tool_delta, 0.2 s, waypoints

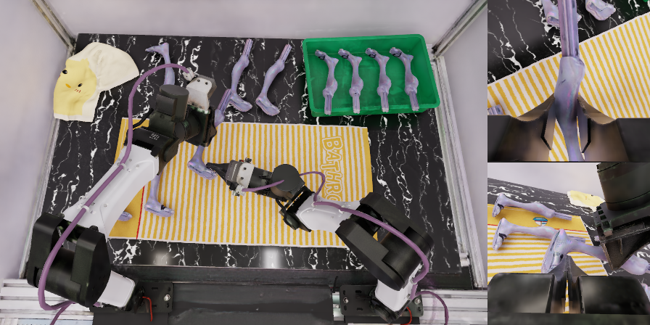R -72 781 243, -95 -3 30, 29 -32 90, 0. L -82 795 346, 45 68 57, 87 -20 -45, 27. Camera 911, 1 95 31, 100 -1 0

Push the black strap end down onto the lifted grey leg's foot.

R496516491496500499500 L497500499502499499473
